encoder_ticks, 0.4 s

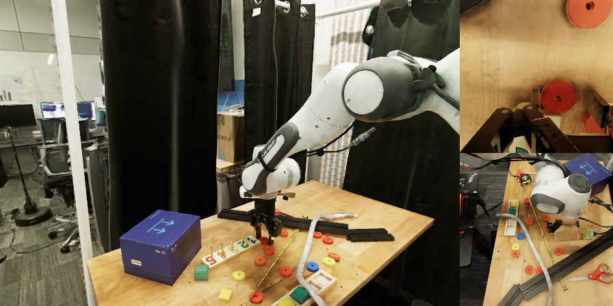R joints -12 43 -3 -98 4 139 -106, 640 -165 13, -2 0 -100, -100 3 2, 50. Camera 143 480 537, 70 -67 -24, -70 -71 -2
1910,2539,2016,929,2094,3635,847,50

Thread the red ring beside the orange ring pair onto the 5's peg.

1906,2539,2020,924,2095,3656,845,28
